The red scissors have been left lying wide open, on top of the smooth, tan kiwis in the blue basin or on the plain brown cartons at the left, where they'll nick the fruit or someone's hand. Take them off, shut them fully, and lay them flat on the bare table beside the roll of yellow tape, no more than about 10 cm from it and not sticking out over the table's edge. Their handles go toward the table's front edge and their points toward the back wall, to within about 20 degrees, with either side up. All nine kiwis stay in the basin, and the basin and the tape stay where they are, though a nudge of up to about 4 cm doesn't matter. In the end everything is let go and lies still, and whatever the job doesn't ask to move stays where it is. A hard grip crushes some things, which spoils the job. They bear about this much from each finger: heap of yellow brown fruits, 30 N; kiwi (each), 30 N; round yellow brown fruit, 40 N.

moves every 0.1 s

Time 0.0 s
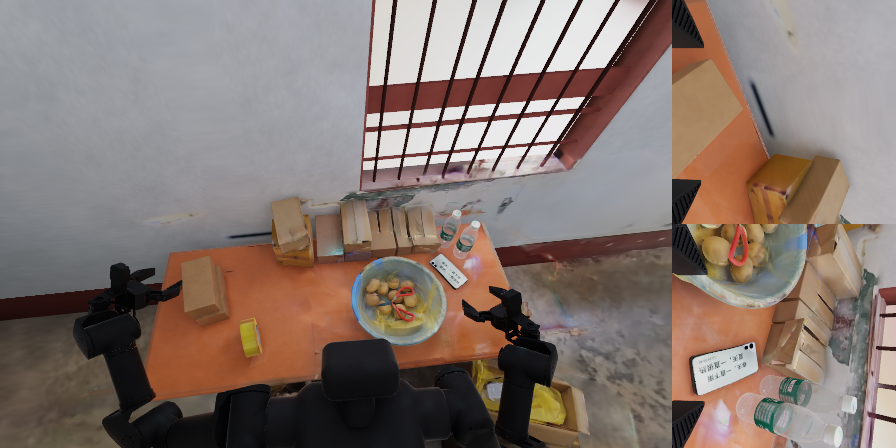C555 R613788380467556576591498541108e600773256 L359764388533560573592498460108e381750276

R494501499498498499495
R489502498497497497500
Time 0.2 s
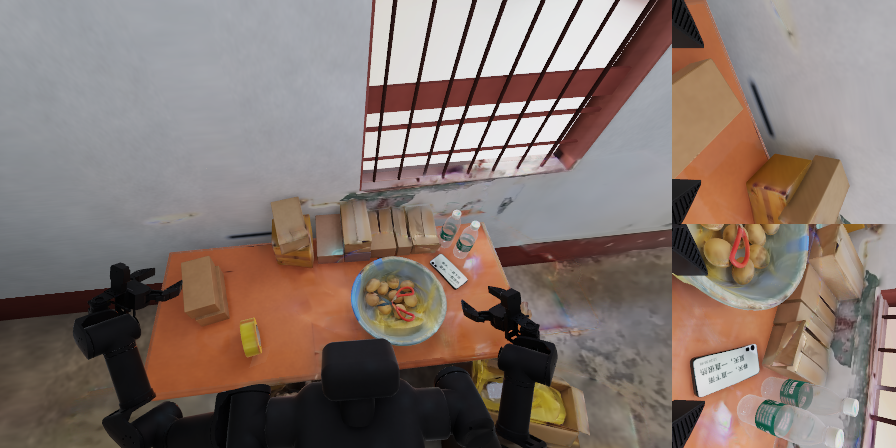C555 R611788380466558574590498543106e601772256 L359764388533560573592498460108e381750276

R476503496494493494485
R467505494491490492487
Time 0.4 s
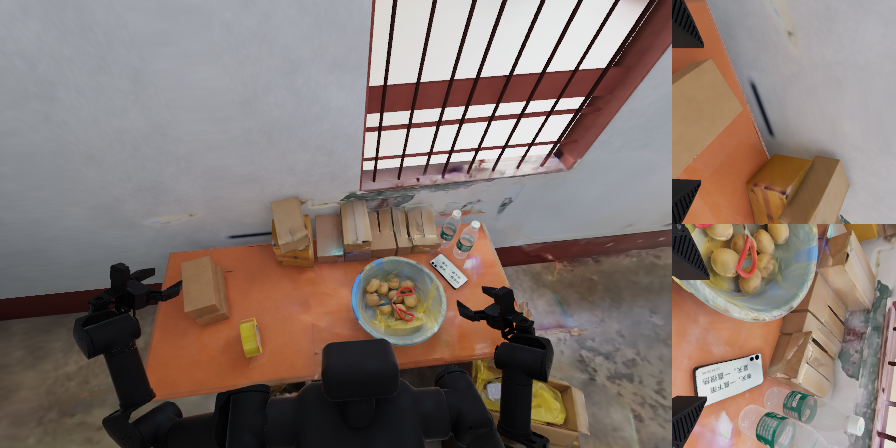C555 R606789379466563570588496547099e604770257 L359764388533560573592498460108e381750276

R477502497495492494490
R477503497495493494483
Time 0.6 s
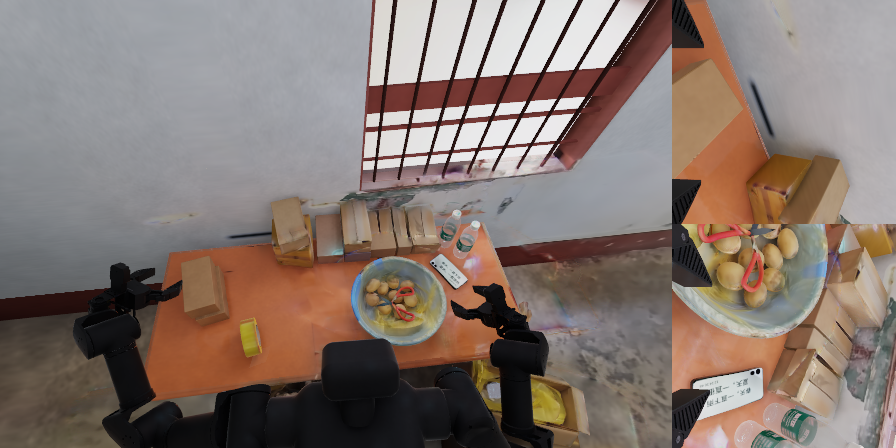C555 R602789378465567565585494552091e608768258 L359764388533560573592498460108e381750276

R470505494491491493486
R472502496493491494489
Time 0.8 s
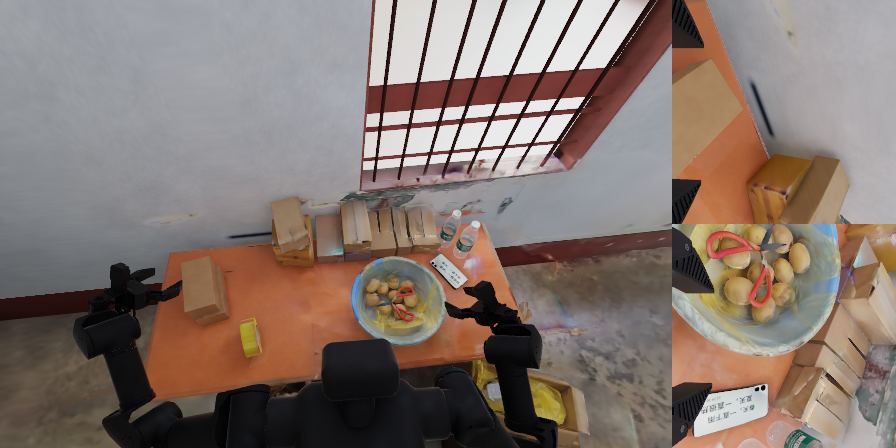C555 R596790377464573559582493557082e612765260 L359764388533560573592498460108e381750276

R473504496494491493485
R469508495492490492488
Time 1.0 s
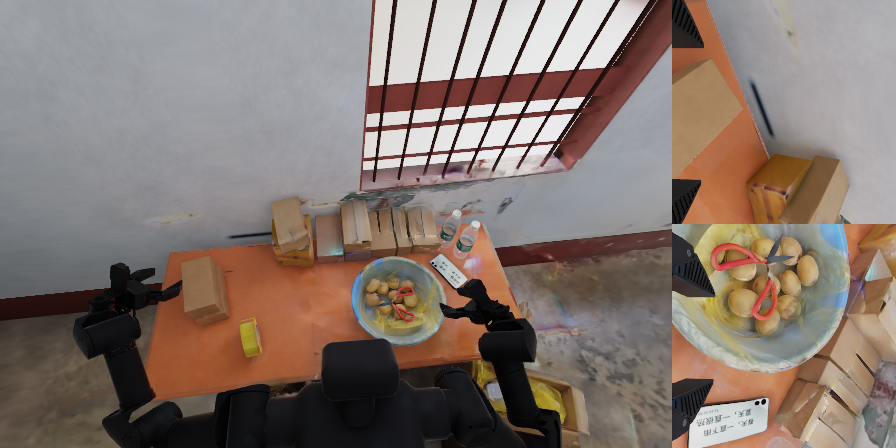C555 R591791376465577553578492563074e616763264 L359764388533560573592498460108e381750276

R473505496494492494492
R474509497494492494494
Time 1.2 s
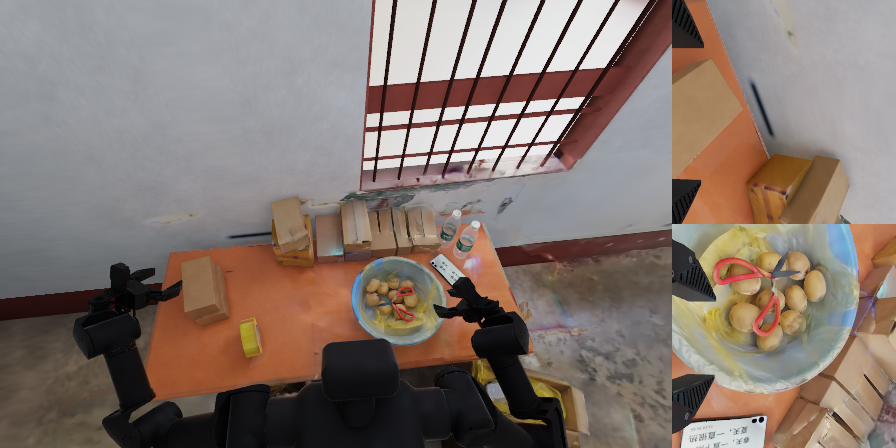C555 R585793375466581547574492567069e620760269 L359764388533560573592498460108e381750276

R470515496492491493500
R472513496493491493500
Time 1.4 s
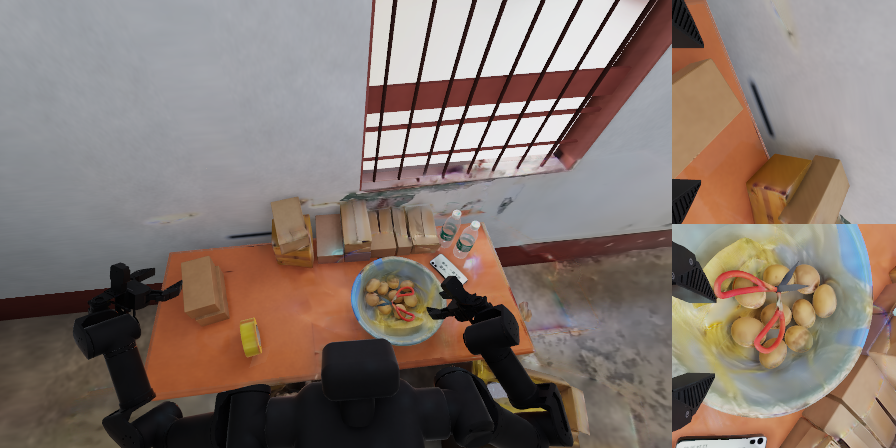C555 R580796374467585541569492572067e623758275 L359764388533560573592498460108e381750276

R473514496494491494500
R471518496493491493500
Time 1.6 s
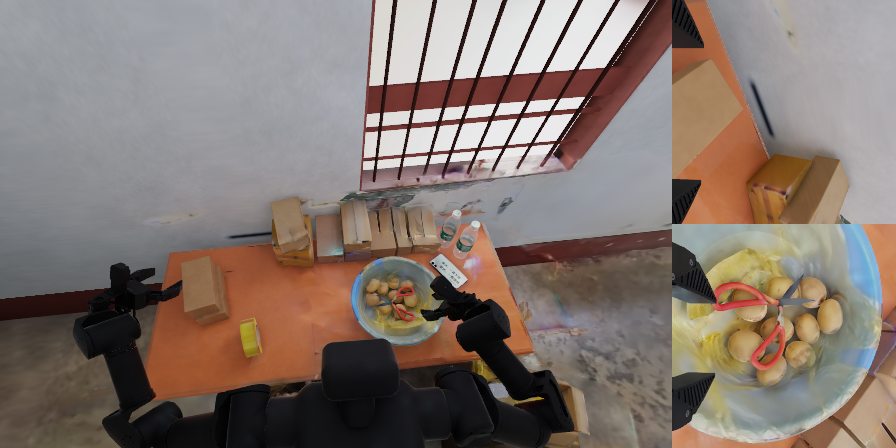C555 R574800373469589535565493576067e624756282 L359764388533560573592498460108e381750276

R472518496493491493500
R476514497494492494500
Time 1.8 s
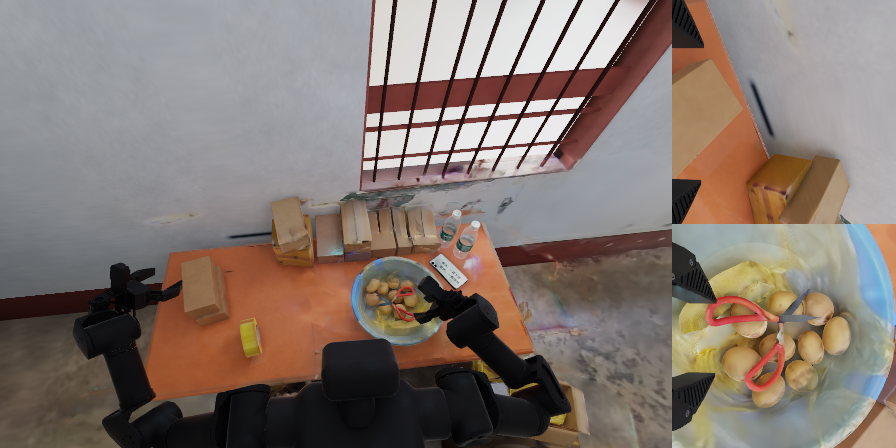C555 R569803371471591528559494580066e625755289 L359764388533560573592498460108e381750276

R481512498495494496500
R487509499496496496500
